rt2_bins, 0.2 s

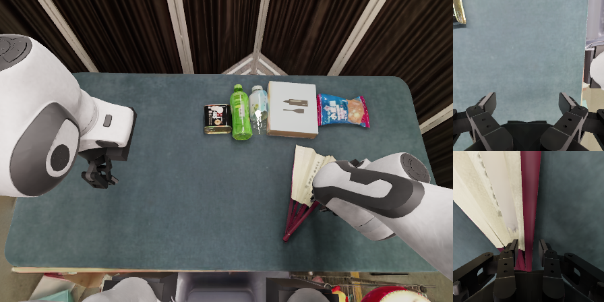R 310 -284 57, -4 23 -97, -66 -73 -15, 30. L 325 244 300, -2 -1 -100, -100 0 2, 85. Camera 147 -4 846, 37 1 -93, 6 -100 1

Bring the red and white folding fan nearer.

0 128 129 123 128 128 128 166 128 128 128 128 128 128 0
